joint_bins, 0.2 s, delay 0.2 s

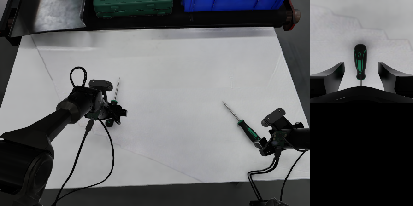R joints -27 85 -30 29 35 -81, 234 -337 64, 29 18 -94, -52 85 0, 66. L joints -17 103 -57 -1 37 -7, 335 200 63, 20 -3 -98, 15 99 0, 67. Camera 26 31 790, 44 0 -90, -3 -100 -1

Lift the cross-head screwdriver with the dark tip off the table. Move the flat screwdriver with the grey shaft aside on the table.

134 142 131 146 111 113 197 128 138 129 128 117 128 196
